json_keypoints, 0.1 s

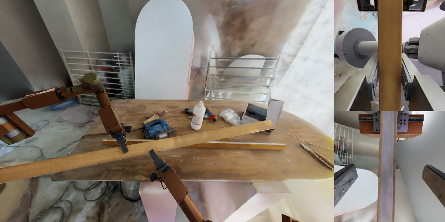R 505 50 239, 63 61 48, -52 -13 85, 69. L 512 149 257, -68 -51 -53, -53 -15 83, 17. Base. Camera 247 -1 614, 82 0 -57, 0 -100 1
{"right": {"points": [429.2, -23.2, 181.3, 528.1, 55.5, 201.0, 482.4, 44.3, 276.1]}, "left": {"points": [594.2, 210.0, 320.4, 502.5, 146.5, 272.5, 522.2, 152.2, 241.6]}, "base": [0.0, 0.0, 0.000]}

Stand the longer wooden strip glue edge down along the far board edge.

{"right": {"points": [406.2, -29.9, 166.5, 507.7, 49.5, 182.0, 456.8, 36.9, 265.6]}, "left": {"points": [604.6, 225.5, 350.3, 523.9, 162.9, 286.5, 535.8, 166.7, 270.9]}, "base": [-0.1, -0.1, 0.000]}
